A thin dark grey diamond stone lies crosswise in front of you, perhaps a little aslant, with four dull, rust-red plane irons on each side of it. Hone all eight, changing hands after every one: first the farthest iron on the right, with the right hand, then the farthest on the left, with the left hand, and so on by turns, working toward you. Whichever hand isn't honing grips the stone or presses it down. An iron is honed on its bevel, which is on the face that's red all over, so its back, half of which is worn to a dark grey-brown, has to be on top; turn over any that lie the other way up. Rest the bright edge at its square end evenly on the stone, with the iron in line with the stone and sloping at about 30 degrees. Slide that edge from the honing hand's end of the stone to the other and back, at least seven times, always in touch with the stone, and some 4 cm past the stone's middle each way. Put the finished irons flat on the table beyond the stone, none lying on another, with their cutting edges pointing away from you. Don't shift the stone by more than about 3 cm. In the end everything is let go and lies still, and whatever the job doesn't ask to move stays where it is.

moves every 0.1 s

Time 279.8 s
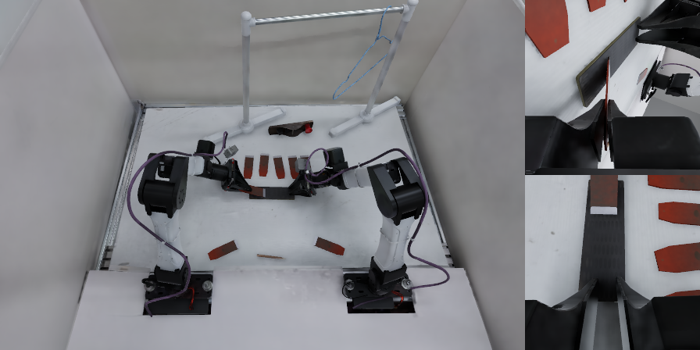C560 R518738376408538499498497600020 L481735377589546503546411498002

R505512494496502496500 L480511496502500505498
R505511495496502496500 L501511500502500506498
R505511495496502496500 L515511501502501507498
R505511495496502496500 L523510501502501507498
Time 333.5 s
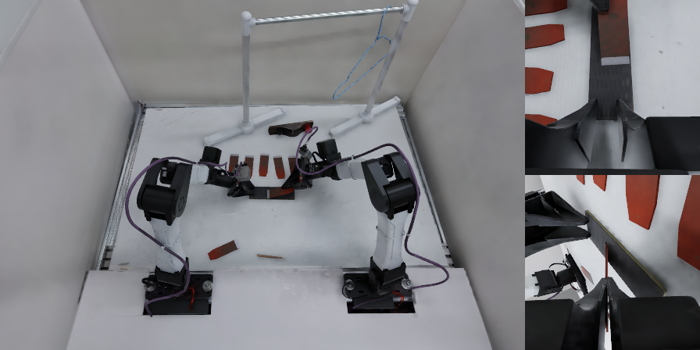C560 R514733378413548506549587501002 L488736378593537496495502400020

R554514494500498498498 L497507497497498504500
R553513491500498498498 L497507497497498504500
R542513490 L497508497497498504500
R520512494500499496498 L496508497497498504500
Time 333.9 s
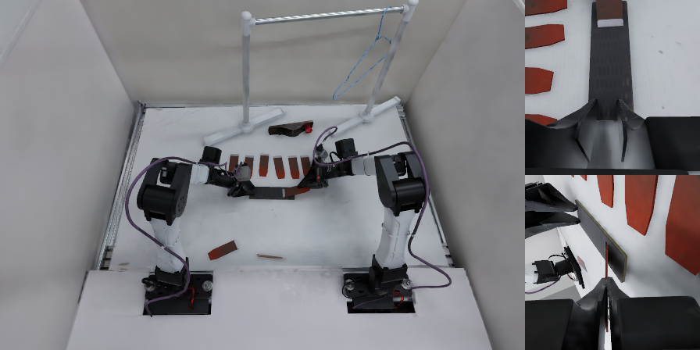C560 R526733379411546506546589502002 L488736378593537496495502400020

R498512498500501494498 L497508497497498504500
R485511500500501494498 L497508497497498504500
R478511500500502493498 L497507497497498504500
R475511501500502493498 L497507497497498504500
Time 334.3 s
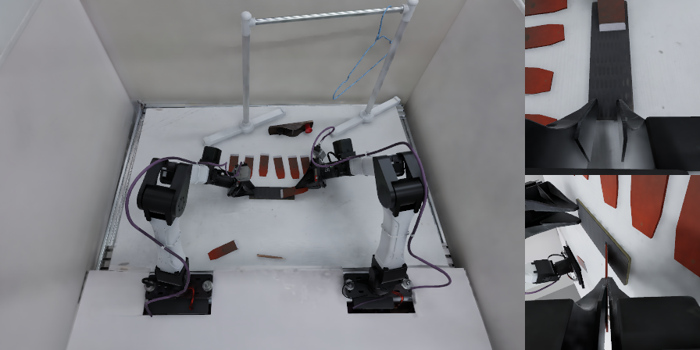C560 R524733378411546505546589502002 L488736378593537496495502400020

R476510502500504493498 L497508497497498504500
R478510503500505493498 L496508497497498504500
R478510503499506493498 L497508497497498504500
R478510503499507493498 L497508497497498504500
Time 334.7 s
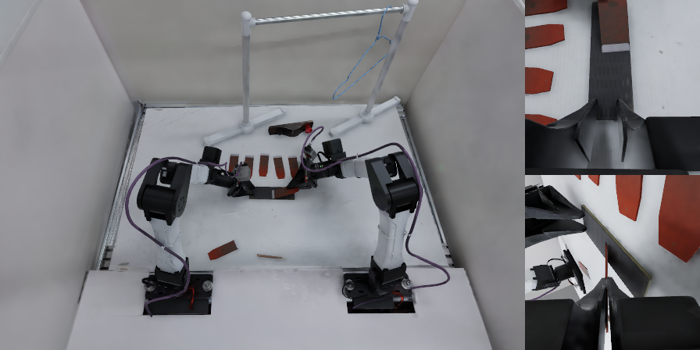C560 R515733378412548505548588503002 L488736378593537496495502400020

R477510503499507493498 L497508497497498504500
R477510502499508493498 L497508497497498504500
R477510502499508493498 L497508497497498504500
R479510502499509493498 L497508497497498504500
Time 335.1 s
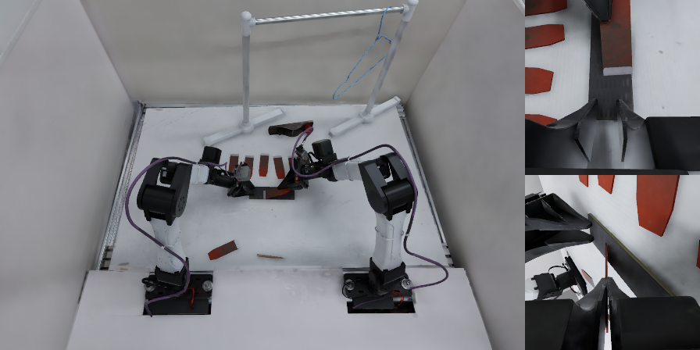C560 R507733377414550507550587501002 L488736378593537496495502400020

R480510502498509494498 L497508497497498504500
R502512500498505494498 L497508497497498504500
R524514498498501495498 L497507497497498504500
R534516498498499496498 L497507497497498504500
